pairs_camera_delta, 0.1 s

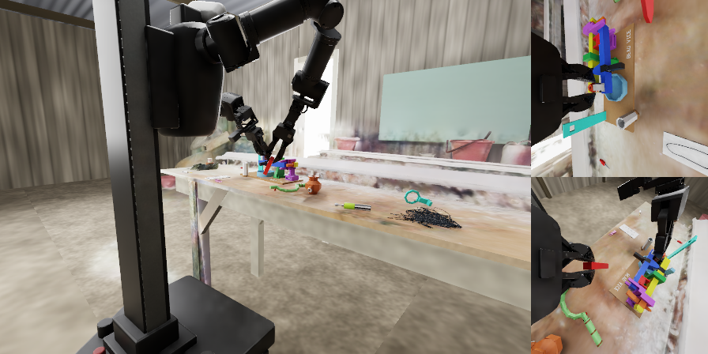R 26 -74 1166, -38 79 49, 89 45 -2, 18. L -1 -107 1401, 40 78 48, -64 -13 76, 25. Camera 258, 0 -98 -18

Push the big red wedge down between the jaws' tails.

R: position x=+5 y=-2 z=+10 rotation rx=+0.0 ry=+0.0 rz=+0.1 grip=-14 | L: position x=+0 y=+2 z=-1 rotation rx=-0.1 ry=+0.0 rz=+0.2 grip=-16
